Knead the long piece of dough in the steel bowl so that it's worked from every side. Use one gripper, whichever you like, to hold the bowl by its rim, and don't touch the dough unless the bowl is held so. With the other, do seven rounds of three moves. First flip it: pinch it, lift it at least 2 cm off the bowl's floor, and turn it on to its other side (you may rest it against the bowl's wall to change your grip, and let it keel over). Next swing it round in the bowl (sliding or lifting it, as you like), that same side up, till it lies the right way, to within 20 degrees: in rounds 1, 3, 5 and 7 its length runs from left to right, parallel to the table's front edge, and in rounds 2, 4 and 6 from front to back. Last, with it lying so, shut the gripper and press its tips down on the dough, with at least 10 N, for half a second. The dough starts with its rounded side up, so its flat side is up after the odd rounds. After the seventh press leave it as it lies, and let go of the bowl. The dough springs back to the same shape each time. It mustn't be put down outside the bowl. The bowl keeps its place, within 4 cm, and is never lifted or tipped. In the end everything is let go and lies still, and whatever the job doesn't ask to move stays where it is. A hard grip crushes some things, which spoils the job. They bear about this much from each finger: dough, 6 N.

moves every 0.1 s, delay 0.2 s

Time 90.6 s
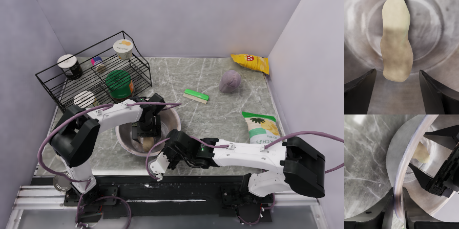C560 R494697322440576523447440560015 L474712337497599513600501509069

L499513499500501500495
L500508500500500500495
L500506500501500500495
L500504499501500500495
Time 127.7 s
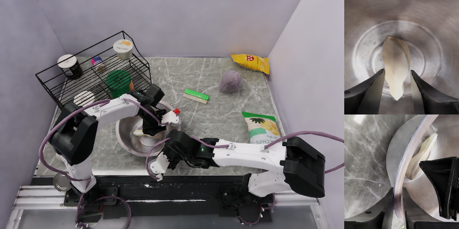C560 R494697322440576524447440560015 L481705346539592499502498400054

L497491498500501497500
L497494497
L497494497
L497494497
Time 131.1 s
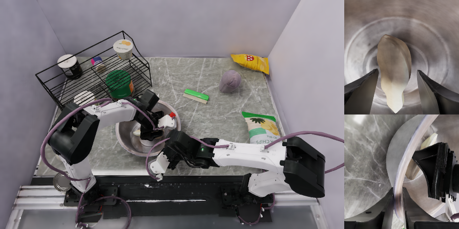C560 R494697322440576524447440560015 L480713346543590500501499400060

L501510502499500501495
L501510502499500501495
L501508502500500500495
L501504503500500500495
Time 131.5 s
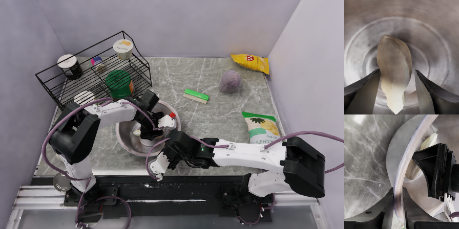C560 R494697322440576524447440560015 L480715346543590499501498400054

L501500502501500499495
L500500501500500500495
L500499501500500500495
L499499500500500500495
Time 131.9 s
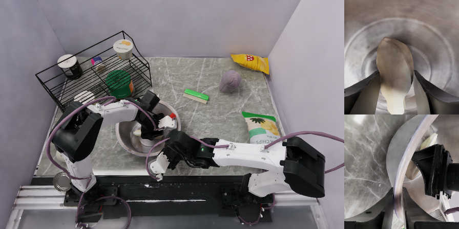C560 R494697322440576524447440560015 L480716346543590499501498400048

L499500500500500500495
L499500500500500500495
L499500500500500500495
L499500500500500500508
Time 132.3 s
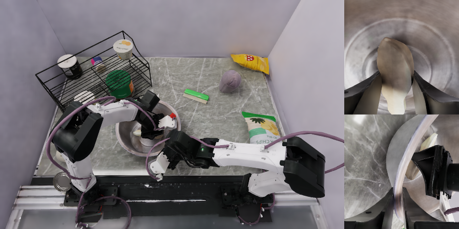C560 R494697322440576524447440560015 L480716346543590499501498400044

L500499499
L500498498499499500500
L500494498499499499500
L500489498499498497500
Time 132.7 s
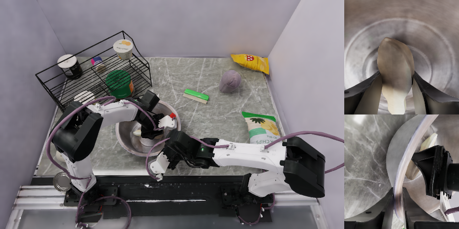C560 R494697322440576524447440560015 L480716346543590499501498400044

L502482499499496495500
L503476500499494492500
L506468502501492489500
L508461505503490486500
L511455508505488483500
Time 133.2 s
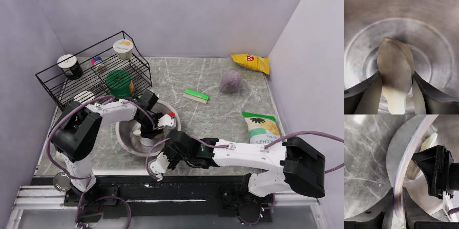C560 R494697322440576524447440560015 L480714347546589499504497400044

L514452512506486480500
L516451517508484476500
L518449520510482474500
L519449523512482473500
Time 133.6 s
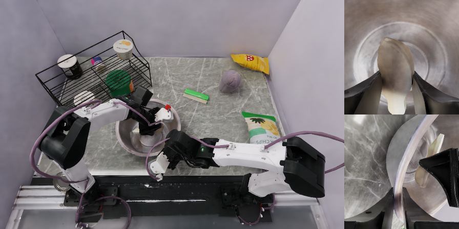C560 R494697322440576524447440560015 L480705349557582508515499401044

L521448526513482472500
L520448528515482471500
L518448528516481471500
L516448526517481471500
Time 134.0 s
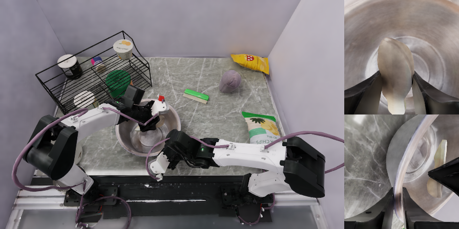C560 R494697322440576524447440560015 L482698353569569524532501405044

L515446525519480471500
L512445526520479471500
L509444526522478472500
L509445524523477472500
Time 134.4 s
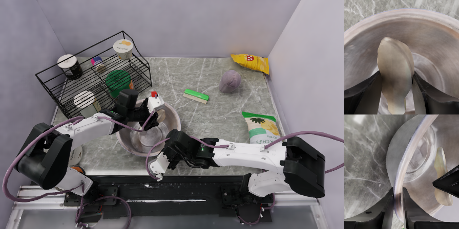C560 R494697322440576524447440560015 L484694355575552541548501412044

L509446522524477471500
L509450519523478473500
L509452517522479474500
L508456517519482478500
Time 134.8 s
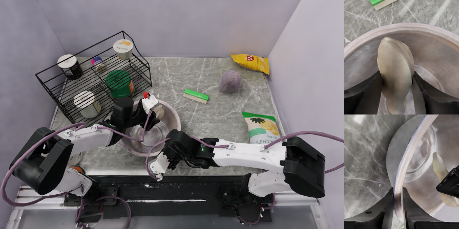C560 R494697322440576524447440560015 L484692358572535560563501423044

L506464515516484480500
L505472512513486484500
L504476510511488486500
L505479507509491489500
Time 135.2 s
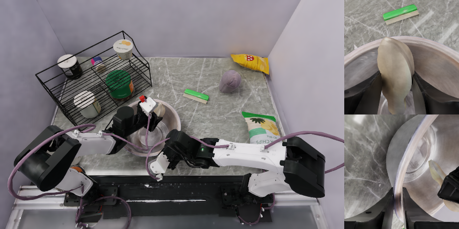C560 R494697322440576524447440560015 L485690359567522571572501431044

L505479506508493490500
L504477506507495491500
L504476505507496491500
L504475505507496491500
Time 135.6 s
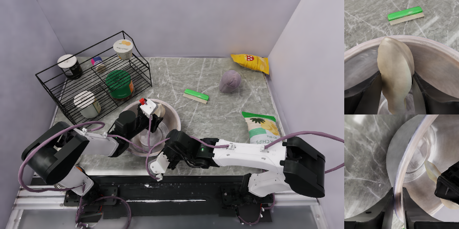C560 R494697322440576524447440560015 L486692360564520574576500434044

L504475505507497491500
L505476505507497492500
L505476504507497492500
L504478504507497493500
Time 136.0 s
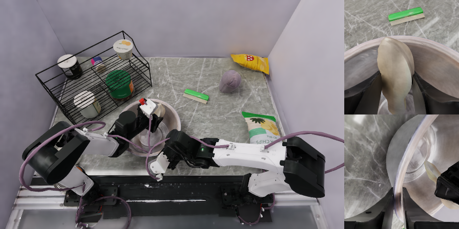C560 R494697322440576524447440560015 L486692360564519575576500435044

L503481504506498494500
L502484504505499495500
L501488503504499496500
L502494503503500497500
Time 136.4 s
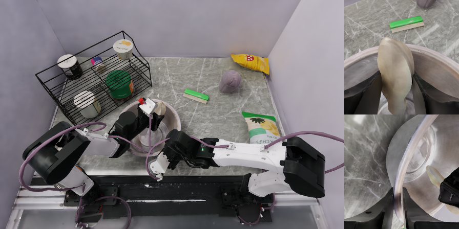C560 R494697322440576524447440560015 L487688361563513577577498437044

L502499503503500498500
L504508503
L504514504
L504518504
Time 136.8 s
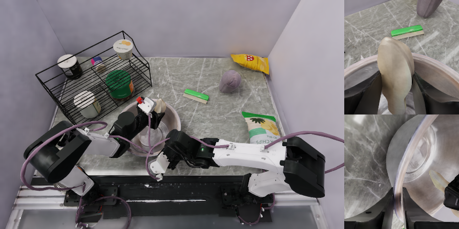C560 R494697322440576524447440560015 L487686362563508578578498437044

L504517503
L504513503
L503510502
L503507502501501500500
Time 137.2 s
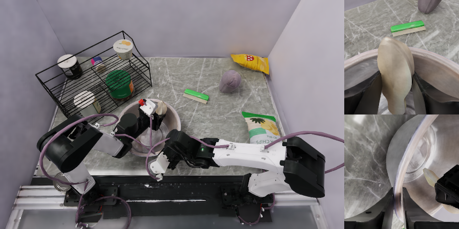C560 R494697322440576524447440560015 L488692363562509578578498437044

L503507501500501501500
L503508501
L502509501
L503510501498501502500
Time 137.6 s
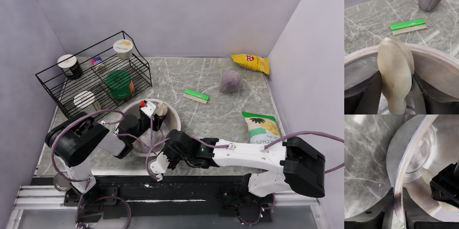C560 R494697322440576524447440560015 L488694363562509578578498437044

L502509501
L502505501
L502504501
L502504501499501501517
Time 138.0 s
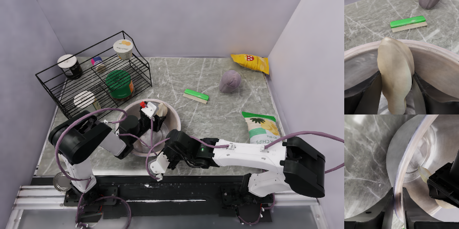C560 R494697322440576524447440560015 L488696363562510578578498438044

L502504501499501501517
L502504501499501502513
L502508500498501503500
L502509500497501503500
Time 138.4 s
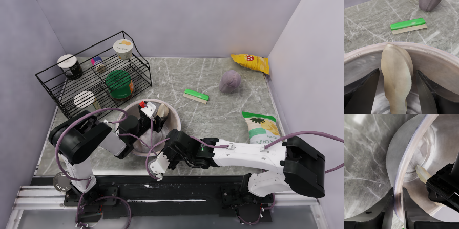C560 R494697322440576524447440560015 L489694364562507578578498438060

L501509499497501503500
L500509499497501503500
L500508498498500503500
L500505499
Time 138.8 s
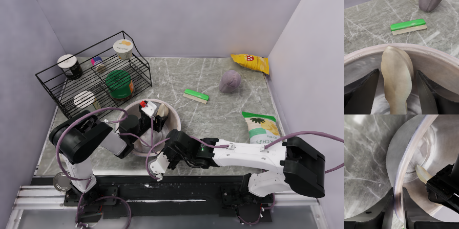C560 R494697322440576524447440560015 L489695364562509578578498438060

L500503499
hold
hold
hold
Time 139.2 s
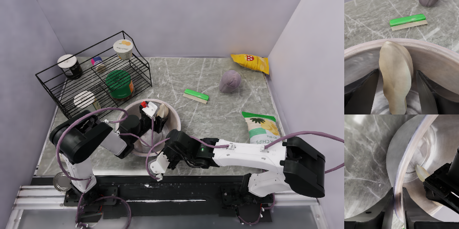C560 R494697322440576524447440560015 L489697364562511577578498437060

L499502500499500501500
L499505499498500502500
L499508498495501504500
L498509498493501506500
L497508497490501508500
L497505496489501509500
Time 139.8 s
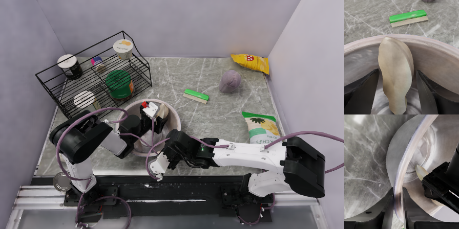C560 R494697322440576524447440560015 L489700363562517577578498437060

L496500495487501510500
L495501494485501512500
L493505491481501514500
L492507489479501516500
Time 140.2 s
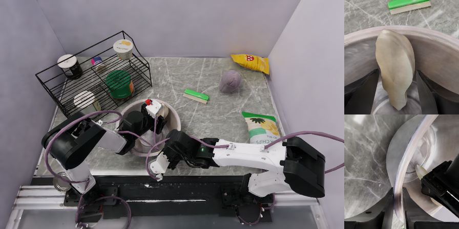C560 R494697322440576524447440560015 L488701363560531574578498437060

L491508488477501518500
L490507487476501519500
L490506486475502519500
L489505485475502519500
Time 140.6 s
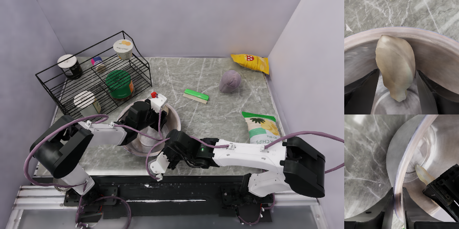C560 R494697322440576524447440560015 L488701363554551566578498437060

L489505485474502520500
L488509484473502521500
L488515483471502522500
L487516481471501522500
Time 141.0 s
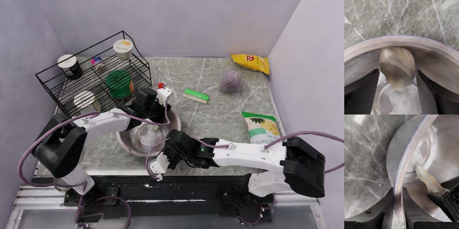C560 R494697322440576524447440560015 L489697365546570555578499437060

L488514482473501520500
L490510483475501518500
L491507485478501516500
L492506486480501514500
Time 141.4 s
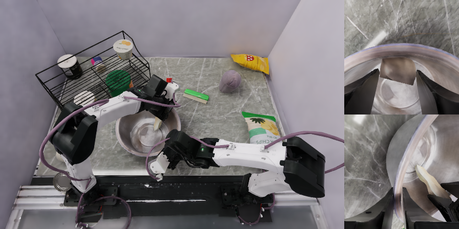C560 R494697322440576524447440560015 L489698365533586538578498437060

L492505487484501512500
L493505488486501510500
L494503489489501508500
L496502492492501506500
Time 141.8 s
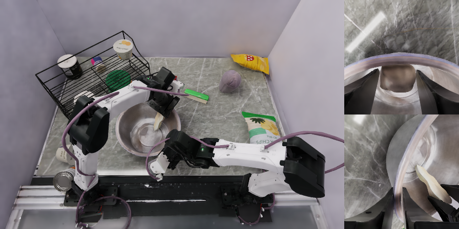C560 R494697322440576524447440560015 L490699366524593526578498437060

L495502492494501504495
L495502492495500503495
L495502492496500502495
L496502494497500502495
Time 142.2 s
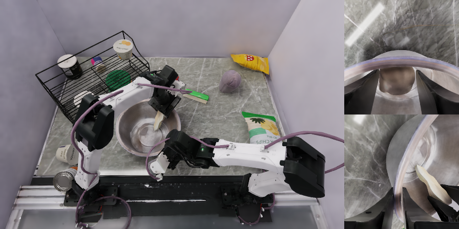C560 R494697322440576524447440560015 L490699366521595522577498436056

L496502494497500501495
L496502494497500501495
L496502495497500501495
L496502495497500501495
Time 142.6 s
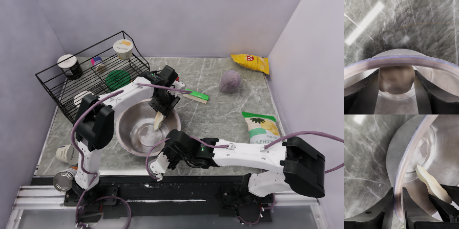C560 R494697322440576524447440560015 L490699365521595522577498436051

L497501496498500501495
L497501498499500501495
L499501499500500501495
L499501500499500501495
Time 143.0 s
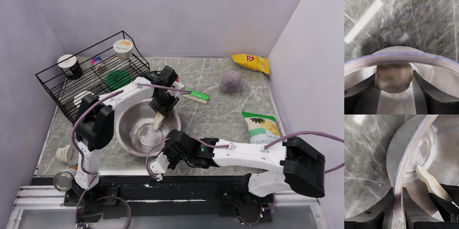C560 R494697322440576524447440560015 L489699364520596520577497436045

L499501500500500500495
L499499500500499500508
L500498500
L500492500503499498500
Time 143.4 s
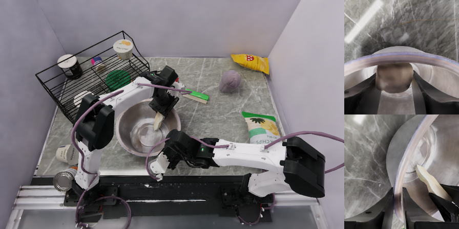C560 R494697322440576524447440560015 L489699364520596520577497436044

L499487500505498497500
L499478499508498495500
L498469499512498492500
L498460499517497488500
L499453502521497484500
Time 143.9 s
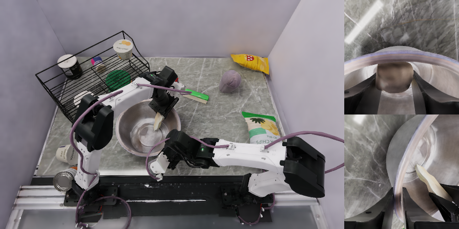C560 R494697322440576524447440560015 L489698363521595521577497436044

L504448509526496479500
L510444516529496475500
L512447519531496473500
L512451520531496471500
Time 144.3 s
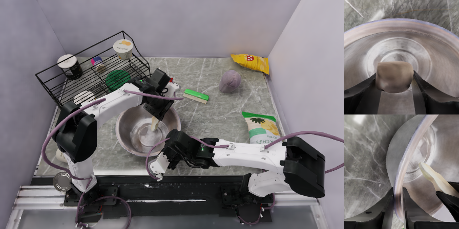C560 R494697322440576524447440560015 L485691359530590533577498436044

L510454520531496470500
L509452520532496469500
L507449519533496467500
L507446517534497466500
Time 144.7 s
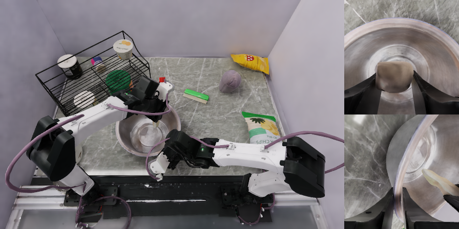C560 R494697322440576524447440560015 L484688358543576549578497437044

L504446513534498465500
L502445511535498465500
L501450508536499465500
L501452506536499465500
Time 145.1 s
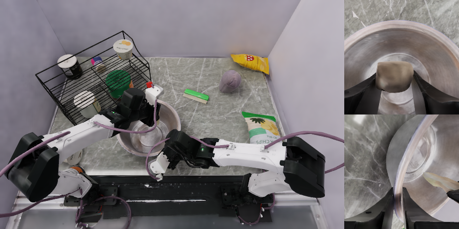C560 R494697322440576524447440560015 L481687356555555563578493438044

L502459507533499469500
L502462507529499472500
L503470508523499478500
L502484507517499483500
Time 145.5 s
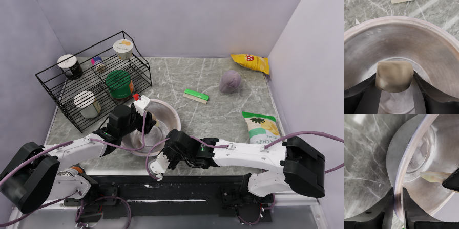C560 R494697322440576524447440560015 L478691353561534571578489438044

L502491506512499488500
L502493506509499490500
L503489506508499492500
L501494504505499494500
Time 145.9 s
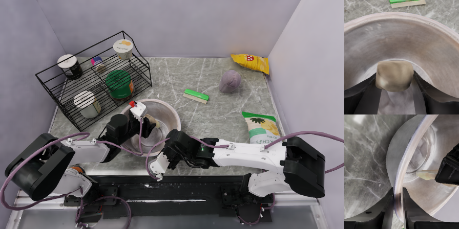C560 R494697322440576524447440560015 L478695354563526573577488438044

L500494502504500495517
L499494501503500496517
L499493500503500496513
L499489501504499495500
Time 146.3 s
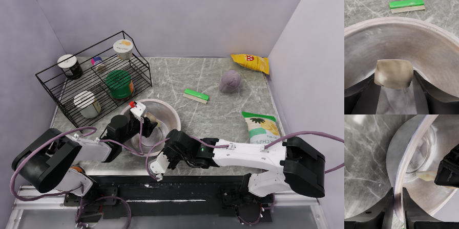C560 R494697322440576524447440560015 L479696354563524574577487438060

L499489501504499495500
L500489501504500495500
L500489501504500495500
L499492501502500497513
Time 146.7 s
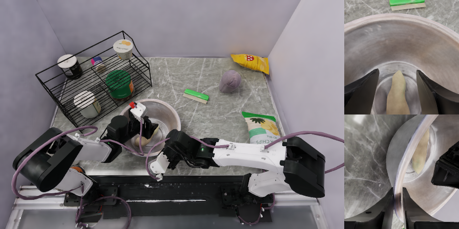C560 R494697322440576524447440560015 L478696354563524574577487438061

L499498500500500500513
L497506496496500504510
L496510494492500508500
L494513490488500512500
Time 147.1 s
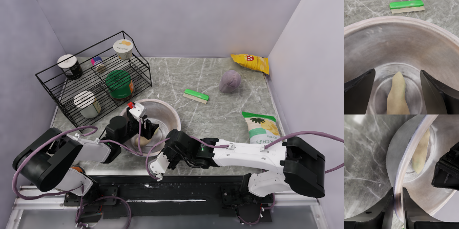C560 R494697322440576524447440560015 L478695354563522574577486438073

L493512489486501515500
L493509489485501518500
L491511487483502522500
L489512484482502524500
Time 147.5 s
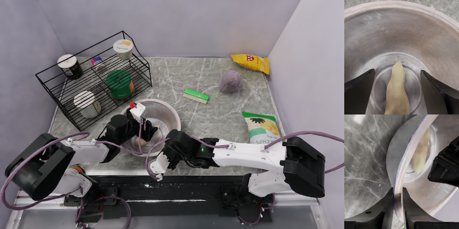C560 R494697322440576524447440560015 L477698352561536570578486439073

L489513482481502525500
L490512484485502521500
L489510484485502521500
L489508484485503522500
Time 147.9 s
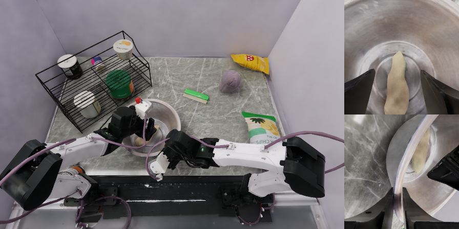C560 R494697322440576524447440560015 L476699350555556562579489440073

L491505486485503521500
L493504487485503521500
L492508486486503519500
L492509487488503518500
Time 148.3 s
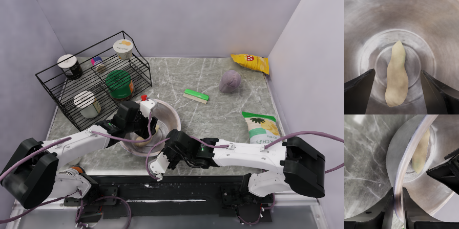C560 R494697322440576524447440560015 L475698348547570554580493440073

L494505490492503514500
L496502493495503511500
L497500495497503508500
L497499496498502507500
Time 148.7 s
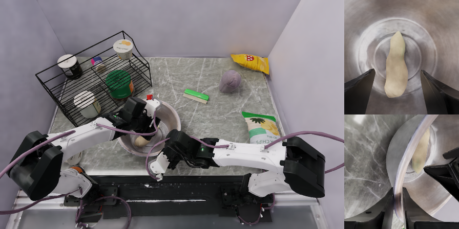C560 R494697322440576524447440560015 L475700346540579546580495440073

L497499497499502506500
L498498497500502505500
L499498498500502505500
L499498499500502504500
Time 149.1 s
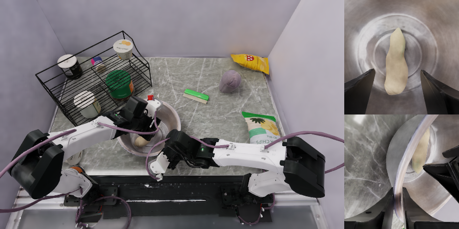C560 R494697322440576524447440560015 L474701345538581545579496439073

L499499500500501503500
L498500499
L498501499
hold
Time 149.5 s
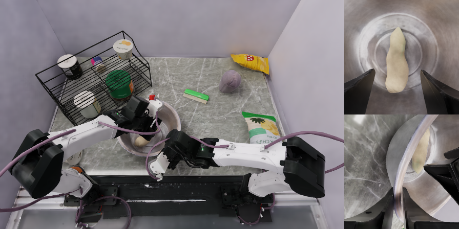C560 R494697322440576524447440560015 L474700345536582544579499438073

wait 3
L500501499500501500500
L499502497
L497505495498501501500
L494508493497501502500
